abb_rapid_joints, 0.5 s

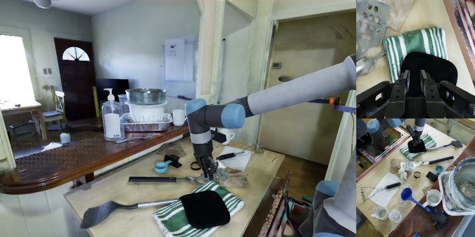R joints -177 -93 119 -106 -99 115, 385 117 125, -16 -16 -98, -92 37 9, 20. Camera 93 646 525, 62 -73 -28, -76 -65 2
MoveAbsJ [-177.0,-93.0,118.8,-106.4,-98.7,115.1], vmax, fine, tool0;
g_MoveTo 19.9;

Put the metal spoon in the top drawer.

MoveAbsJ [-185.1,-81.7,108.3,-99.9,-98.1,150.9], vmax, fine, tool0;
g_MoveTo 19.8;
